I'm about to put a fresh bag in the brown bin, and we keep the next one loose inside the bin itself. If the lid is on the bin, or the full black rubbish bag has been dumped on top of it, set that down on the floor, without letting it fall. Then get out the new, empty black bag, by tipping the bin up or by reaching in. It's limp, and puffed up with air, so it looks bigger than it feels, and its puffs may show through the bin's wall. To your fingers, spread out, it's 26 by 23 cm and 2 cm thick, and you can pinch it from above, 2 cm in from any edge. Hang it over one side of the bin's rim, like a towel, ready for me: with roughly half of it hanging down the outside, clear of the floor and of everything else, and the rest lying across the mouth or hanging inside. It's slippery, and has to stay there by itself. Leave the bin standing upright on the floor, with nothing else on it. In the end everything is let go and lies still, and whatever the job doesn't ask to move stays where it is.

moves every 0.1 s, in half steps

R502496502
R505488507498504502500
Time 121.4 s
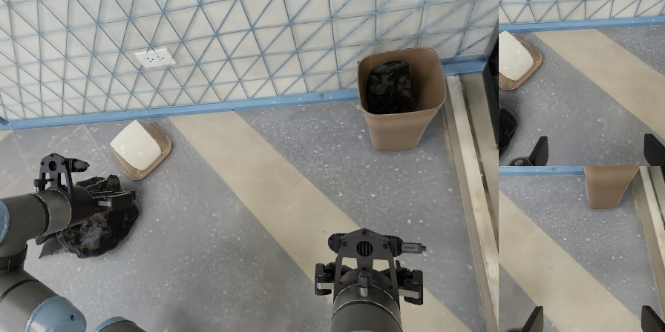C560 R502660275506587549599499489088 L373659317504587549599502488087

R512474516497510507500
R523456531496516513500
R533438548494524517500
R546424564493530521500
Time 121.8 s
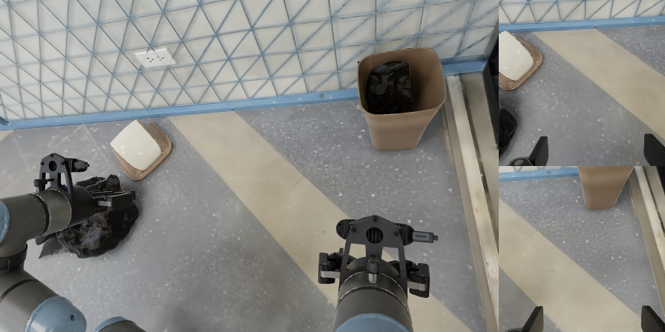C560 R504655278505588547599503483088 L373659317504587549599502488087

R556414583491538523500
R566408606490544528500
R575408629488550530500
R585412653487556532500
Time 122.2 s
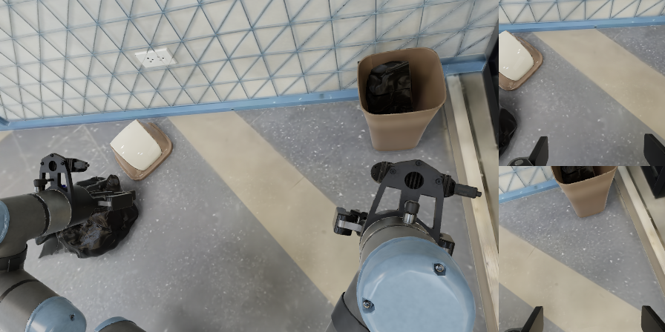C560 R511644290503590543593512466088 L373659317504587549599502488087

R590422677485560533500
R596436698483564533500
R597456720482566531500
R593480739480568529500
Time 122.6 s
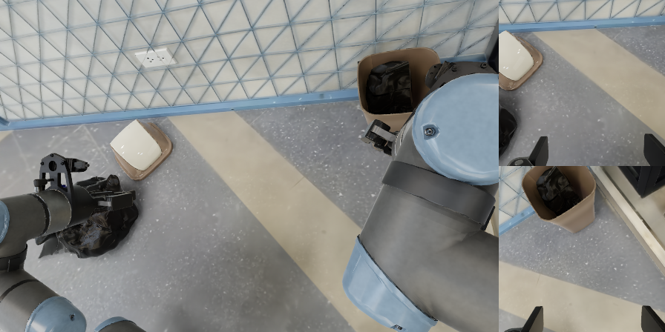C560 R523636312501593536579521442088 L373659317504587549599502488087

R570494688485552522500
R565514699485554520500
R559536710485556520500
R558560732483562521500
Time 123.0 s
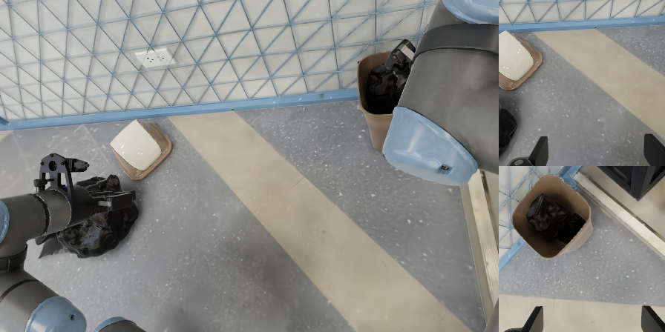C560 R531636337500596529561523424088 L373659317504587549599502488087

R543554688486550516500
R537574697484552514500
R529594700484554512500
R525616713484558512500
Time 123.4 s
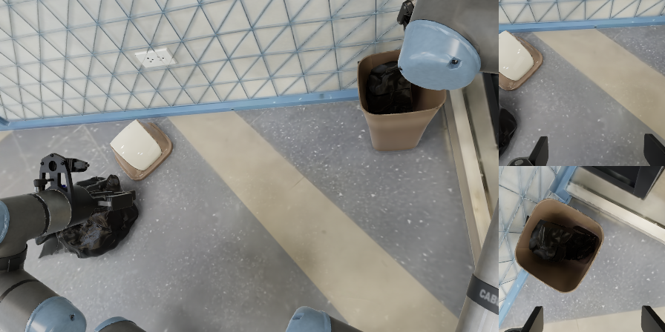C560 R536645361499597523541521411088 L373659317504587549599502488087

R516638718481560511500
R510612666487546508500
R503622657487544508500
R495626644489542506500
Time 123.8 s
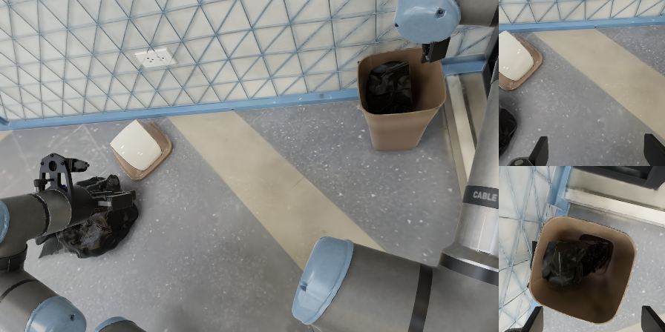C560 R538659384500599517520517403088 L373659317504587549599502488087

R490634641489542506500
R487634631488540504500
R484624613490536503500
R485606591492528503500
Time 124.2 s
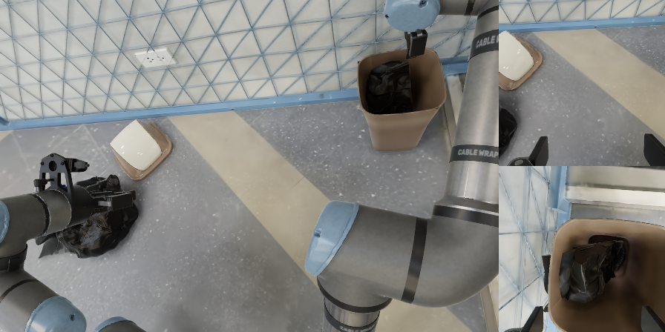C560 R537674399500599513503513401088 L373659317504587549599502488087

R487580565494522501500
R492554542496514501500
R496532525498508500500
R498518512
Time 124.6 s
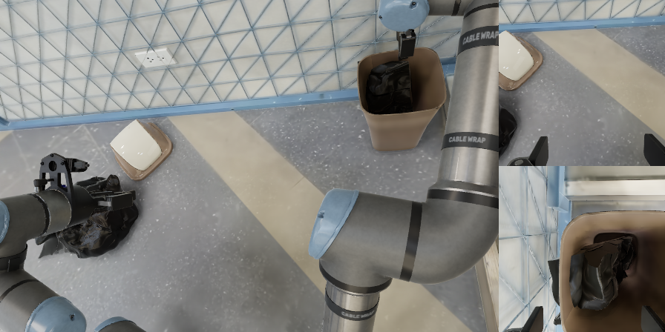C560 R536682405501599511496511401088 L373659317504587549599502488087

R499508506
R499504504
R499504504
R498502502
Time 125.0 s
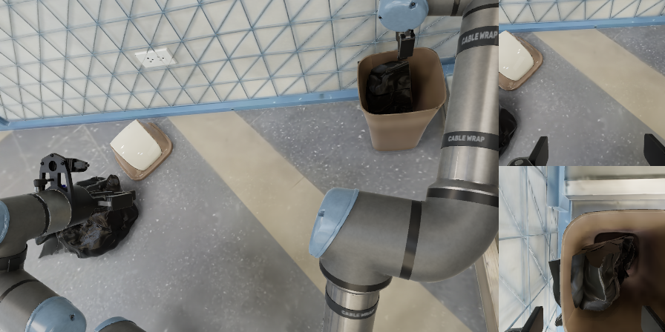C560 R536682406501599511496511401088 L373659317504587549599502488087

hold
hold
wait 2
R496510503504498497460
R492522503508498497460
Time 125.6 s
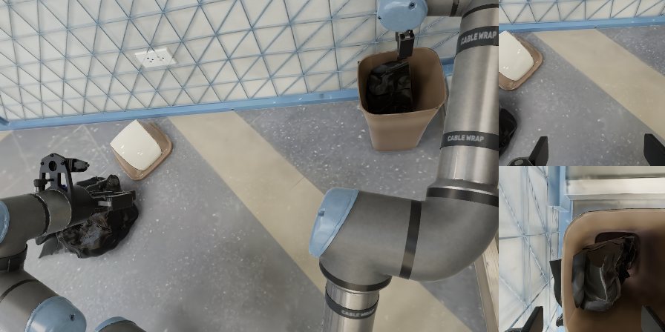C560 R535683406501599511496511401088 L373659317504587549599502488087

R488530504511496494460
R486528504515496494490
R486530504515494494460
R488526504513496494465
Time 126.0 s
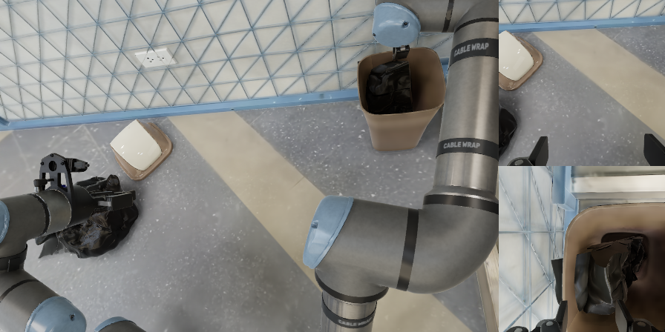C560 R534687407503599516497516401047 L373659317504587549599502488087

R488524504511496494479
R488522502511496494479
R490520501511496494485
R490518501509496495500
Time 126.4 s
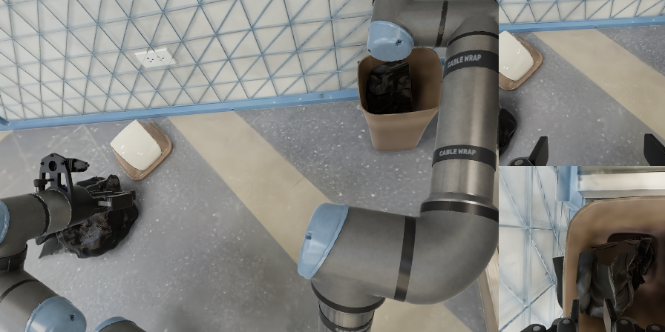C560 R533691408505598521499521402026 L373659317504587549599502488087

R490516501510496497500
R492514501508496497500
R492512501508498497500
R494510501508498497500
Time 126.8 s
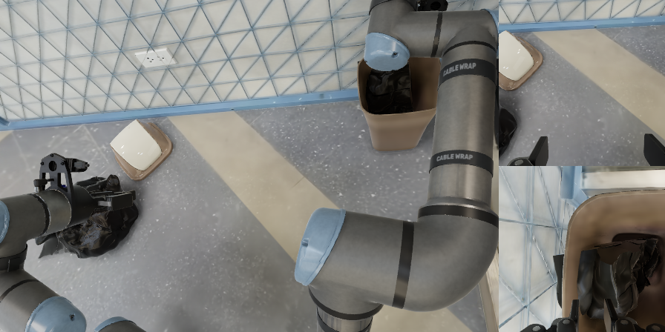C560 R532693408506597524500524403026 L373659317504587549599502488087

R494508501508498497500
R494508501506498497500
R496506501506498497500
R496504501
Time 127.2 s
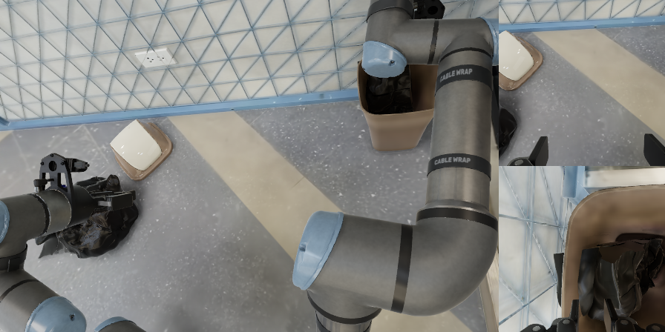C560 R531695409506596526501526404026 L373659317504587549599502488087

R496504501
R496502501504498497500
R496502501
R496502499504498497500
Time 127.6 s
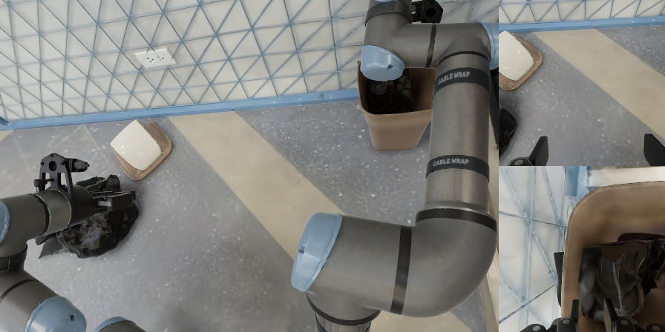C560 R531696409507596527502527404026 L373659317504587549599502488087

R498502498
R498502498504498499500
R498502498
R498502500504498499500
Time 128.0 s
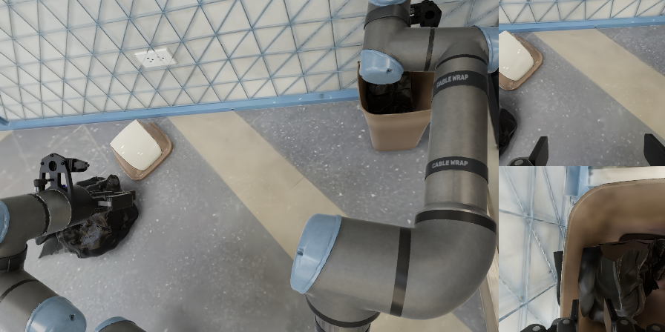C560 R530697409507596529502528404026 L373659317504587549599502488087

R496502501
R496502501504498497500
hold
hold
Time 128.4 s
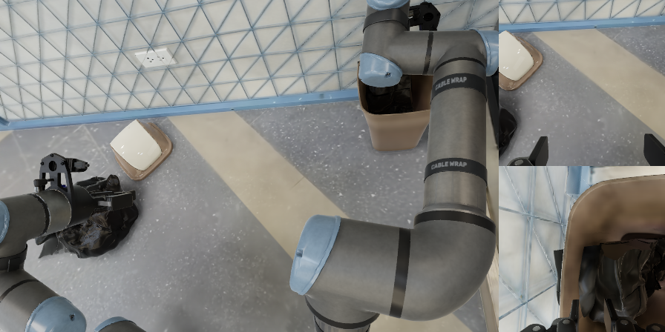C560 R530698409508595530503530405026 L373659317504587549599502488087

hold
R500496498
R500496498
hold
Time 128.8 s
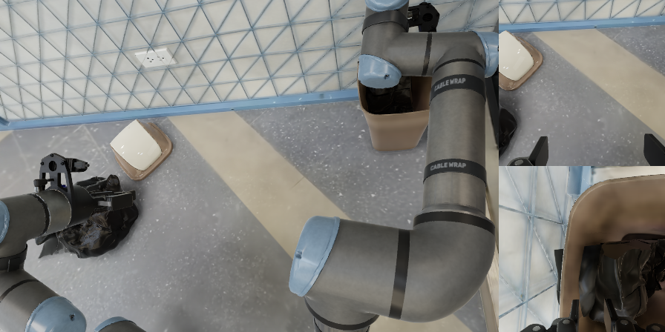C560 R530698409508595530504530405026 L373659317504587549599502488087

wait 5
R500504500
R500504500
R500506500
R500508500
R500510500
R500510500
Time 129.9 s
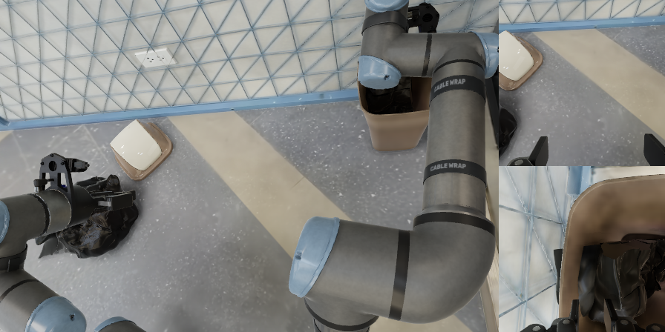C560 R530698409508595530504530405026 L373659317504587549599502488087

R500512502
R500512502
R502510502
R500512502
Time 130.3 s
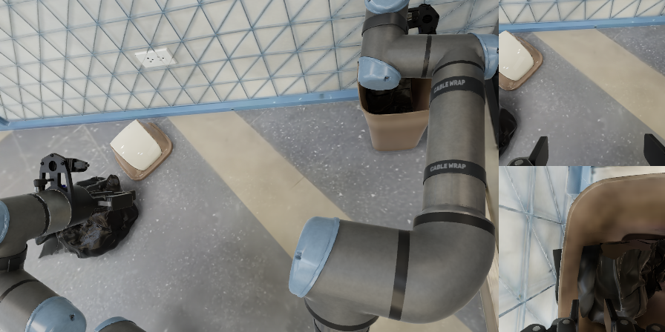C560 R530698409508595531504530405026 L373659317504587549599502488087

R500512502
R500514502
R500514502
R500514500
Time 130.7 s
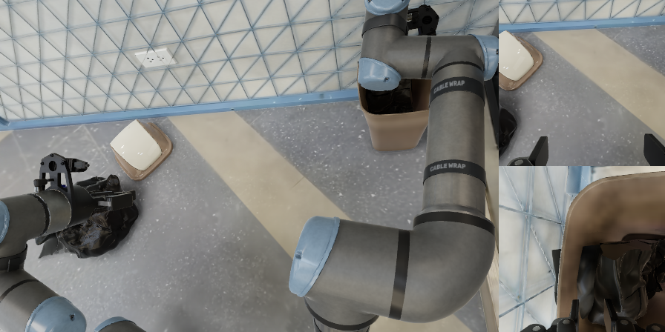C560 R530699409508595531504530405026 L373659317504587549599502488087

R500514500
R500514502
R500514502
R500512502
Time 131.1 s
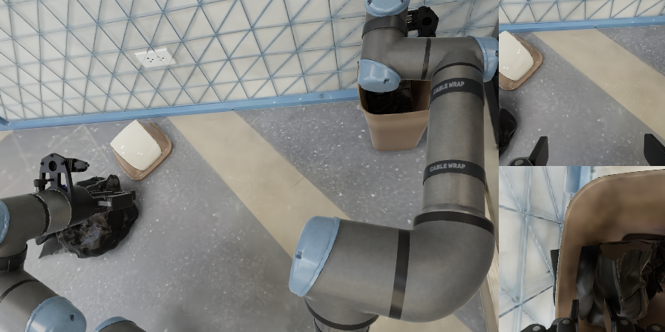C560 R530700409508595531504530405026 L373659317504587549599502488087

R501512504
R499510504
R499510506
R499508506
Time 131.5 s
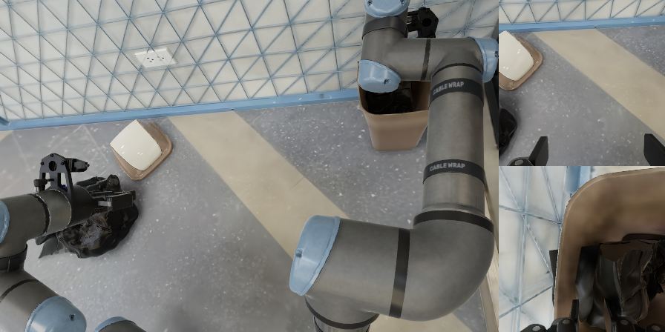C560 R530701409508595530504530405026 L373659317504587549599502488087

R499506508
R499506508
R499506508
R499508508
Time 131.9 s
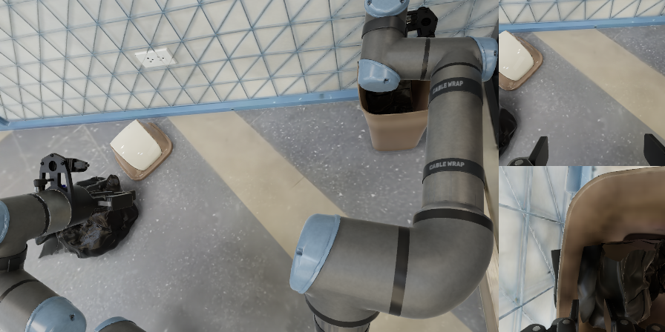C560 R530701410508595531504530405026 L373659317504587549599502488087

R499508508
R501508508
R501508506
R501510504
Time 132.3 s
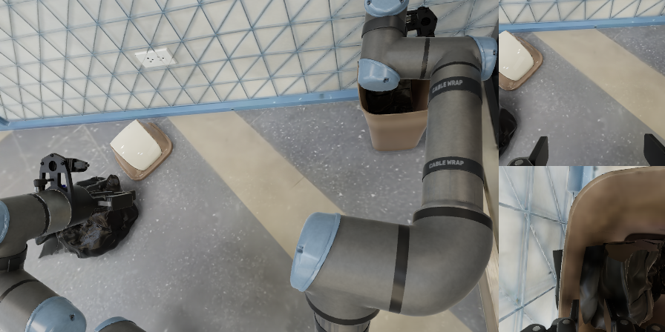C560 R530702411508595531504530405026 L373659317504587549599502488087

R500510502
R500510502
R500510502
R500512500
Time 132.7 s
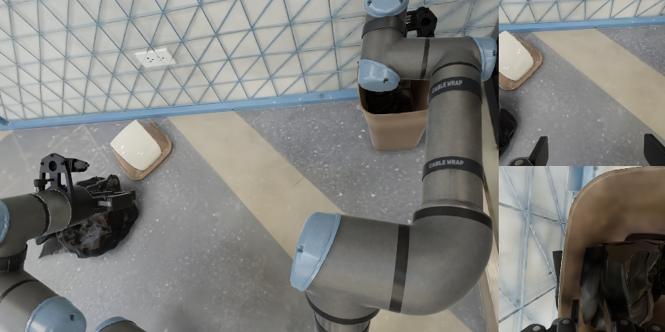C560 R530702411508595531504530405026 L373659317504587549599502488087

R500512500
R500510500
R500510500
R500510500
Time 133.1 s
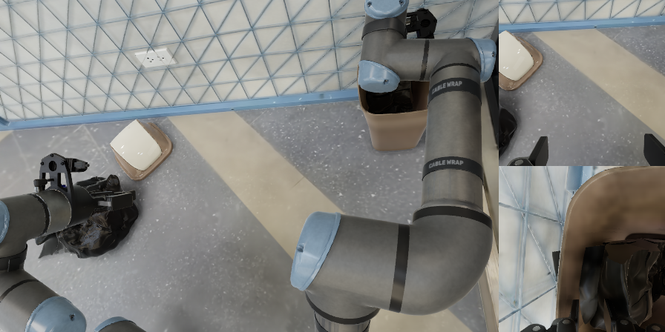C560 R530703411508595531504530405026 L373659317504587549599502488087

R500512500
R500510500
R500510500
R500510500
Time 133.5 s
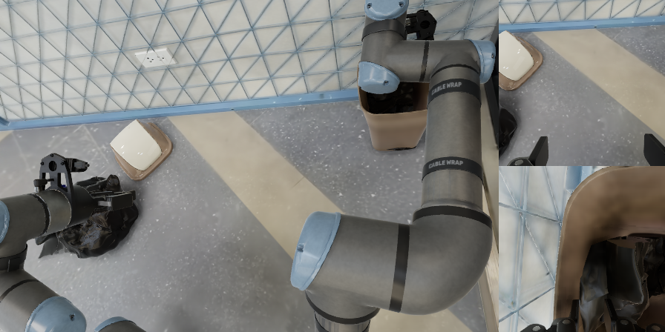C560 R530704411508595531504530405026 L373659317504587549599502488087

R500510498
R500508498
R500508498
R500508500
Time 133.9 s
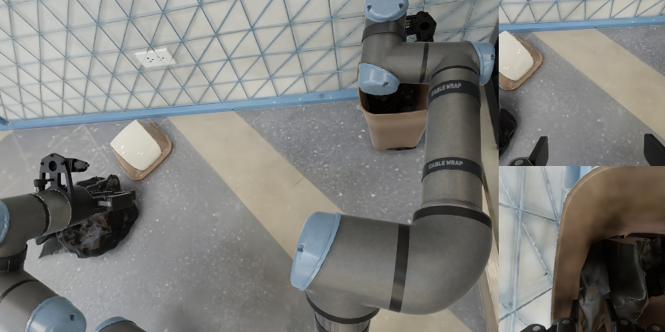C560 R530705411508595530504530405026 L373659317504587549599502488087

R500508500
R500506500
R500508500
R500508500
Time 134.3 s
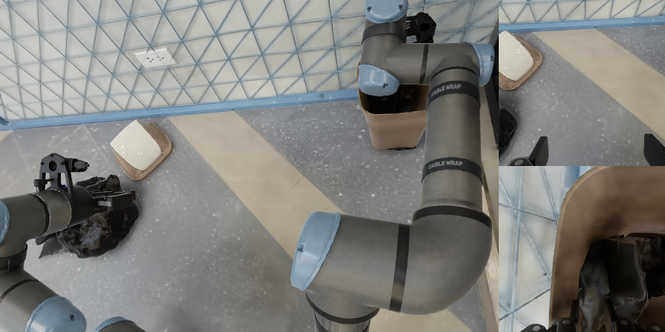C560 R530706411508595530504530405026 L373659317504587549599502488087

R500510500
R500508500
R500508500
R500510498
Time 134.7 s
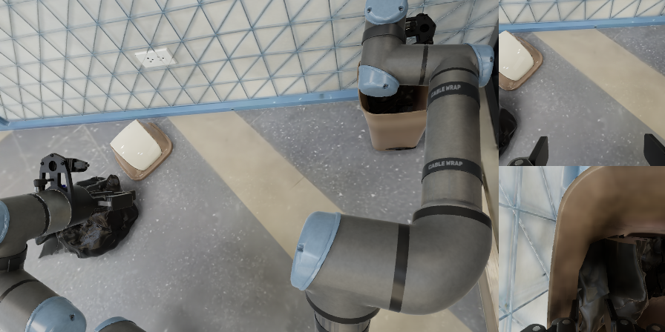C560 R530706411508595531504530405026 L373659317504587549599502488087

R500510498
R500508498
R500508500
R500508500
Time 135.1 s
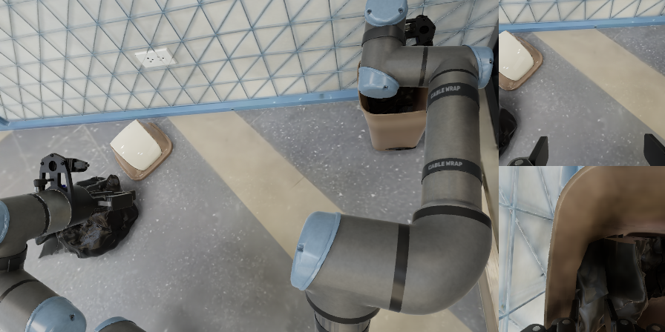C560 R530707410508595530504530405026 L373659317504587549599502488087

R500508500
R500508500
R500508500
R500510500
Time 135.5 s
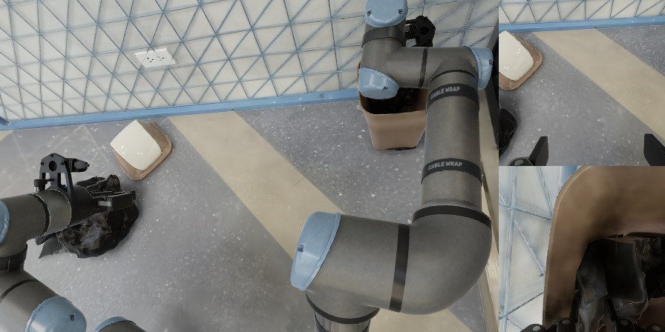C560 R530708410508595531504530405026 L373659317504587549599502488087

R500510500
R500508500
R500508500
R500506500
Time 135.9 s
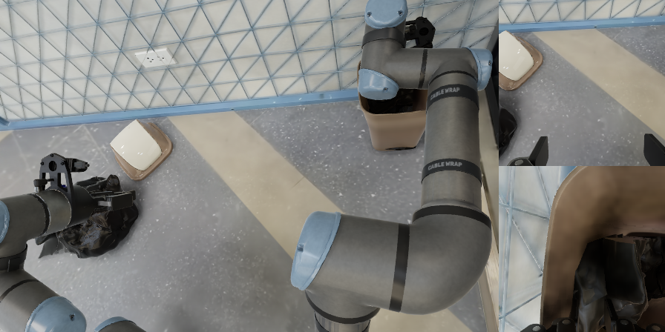C560 R530709410508595531504530405026 L373659317504587549599502488087

R500504500
hold
hold
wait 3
R500500500502500500507
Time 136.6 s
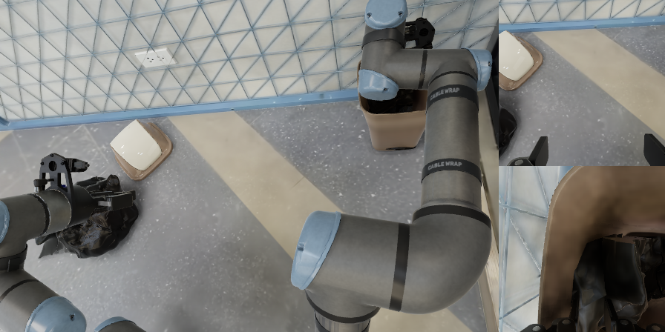C560 R530709410508595530504530405026 L373659317504587549599502488087

R500500500502500500507
R500500500502500500507
R500498500500500500507
R500494500
